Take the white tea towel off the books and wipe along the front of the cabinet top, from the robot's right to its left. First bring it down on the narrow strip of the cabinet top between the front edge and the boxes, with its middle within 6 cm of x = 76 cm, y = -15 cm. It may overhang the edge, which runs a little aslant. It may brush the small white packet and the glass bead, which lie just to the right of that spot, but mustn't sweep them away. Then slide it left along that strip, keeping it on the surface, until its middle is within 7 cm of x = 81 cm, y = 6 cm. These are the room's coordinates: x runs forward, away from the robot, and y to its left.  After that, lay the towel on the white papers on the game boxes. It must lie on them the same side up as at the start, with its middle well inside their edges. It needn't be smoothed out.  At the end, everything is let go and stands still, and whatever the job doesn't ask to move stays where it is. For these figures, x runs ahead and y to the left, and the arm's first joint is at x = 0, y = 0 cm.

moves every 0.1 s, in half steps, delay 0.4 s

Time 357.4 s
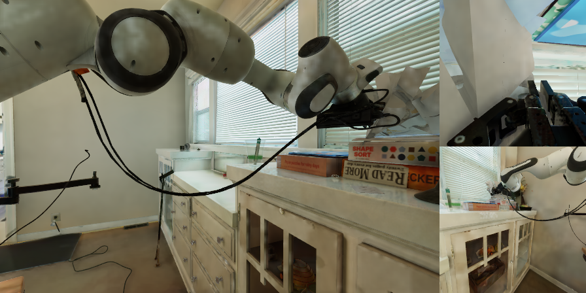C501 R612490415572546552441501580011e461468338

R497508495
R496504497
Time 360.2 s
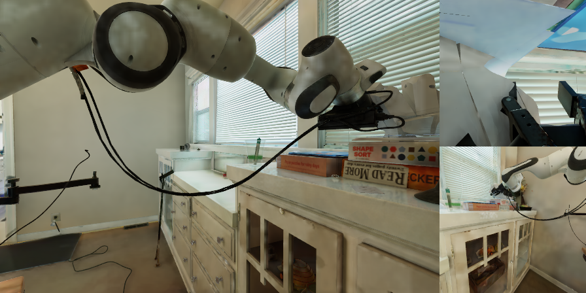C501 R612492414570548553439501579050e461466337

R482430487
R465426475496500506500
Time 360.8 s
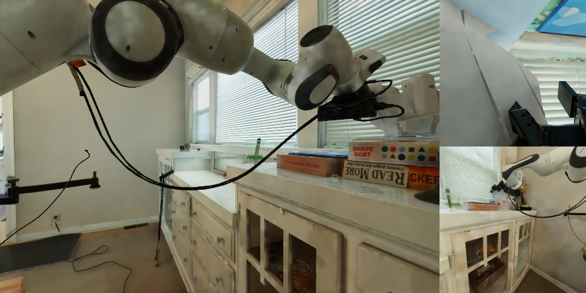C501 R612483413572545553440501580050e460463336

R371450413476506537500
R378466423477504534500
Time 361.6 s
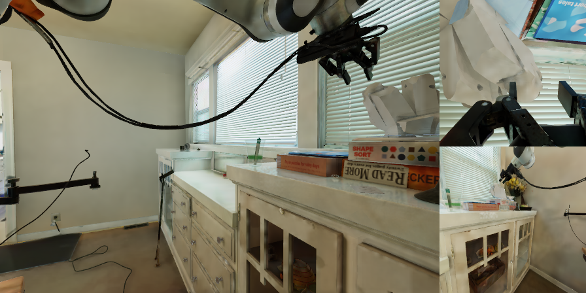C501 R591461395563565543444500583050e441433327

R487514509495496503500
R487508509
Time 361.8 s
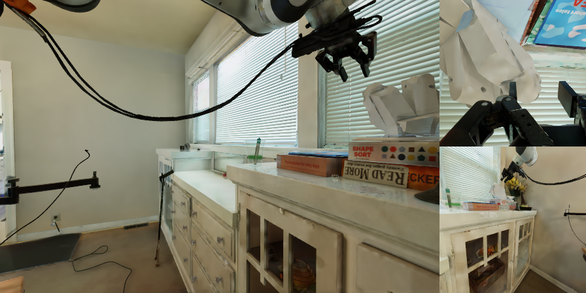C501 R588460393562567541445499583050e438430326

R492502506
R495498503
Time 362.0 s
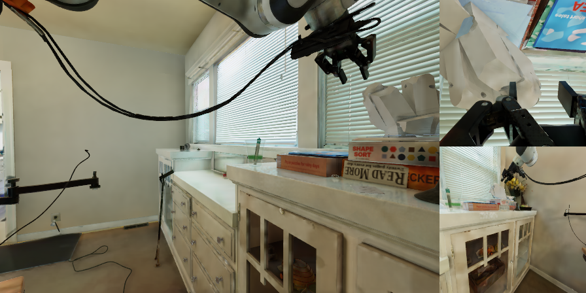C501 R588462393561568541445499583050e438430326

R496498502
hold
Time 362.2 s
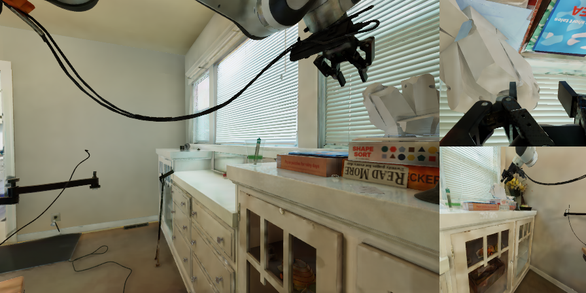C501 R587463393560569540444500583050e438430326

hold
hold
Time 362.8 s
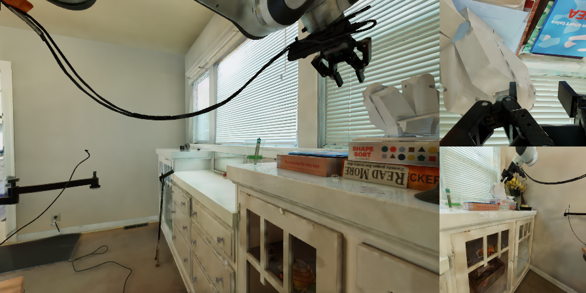C501 R586463394559570540443501582050e437429326

hold
hold
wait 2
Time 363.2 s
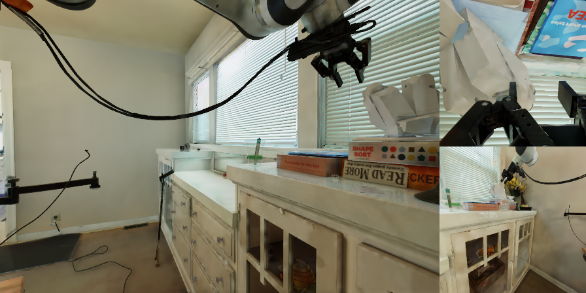C501 R586464394559570540443500582050e437429326

hold
hold
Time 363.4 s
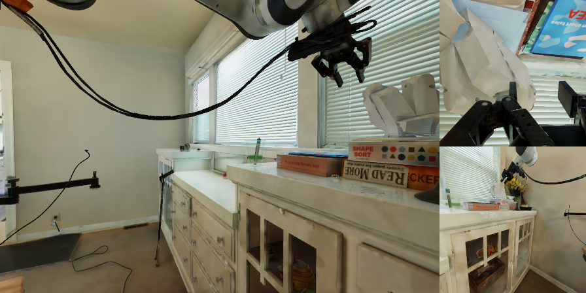C501 R586464394559570540444500583050e437429326

hold
hold
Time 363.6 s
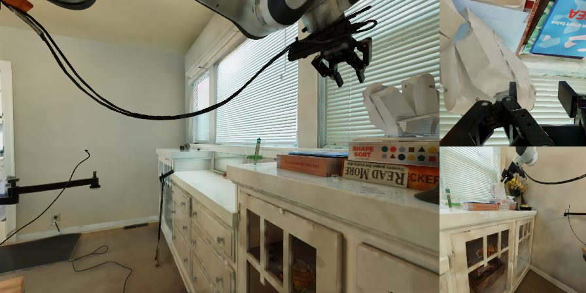C501 R586464394559570540444500583050e437429326

hold
hold
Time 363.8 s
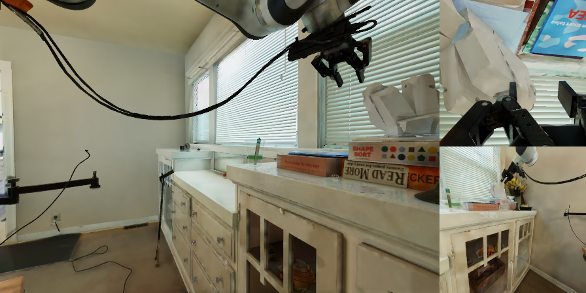C501 R586464394559570540444500583050e437429326

hold
hold
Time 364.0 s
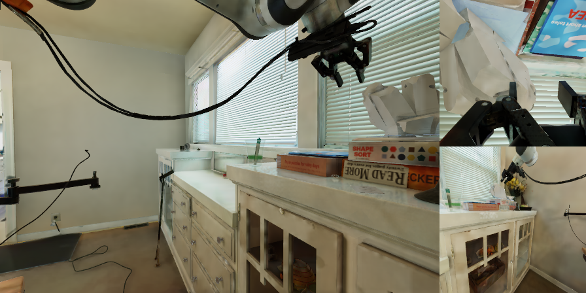C501 R586464394559570540444500583050e437429326

hold
hold
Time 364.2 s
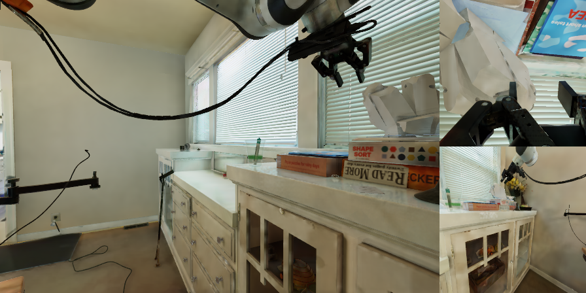C501 R586464394559570540444500583050e437429326

hold
hold
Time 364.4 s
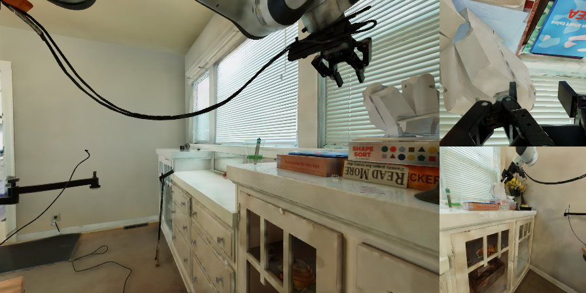C501 R586464394559570540444500583050e437429326

done
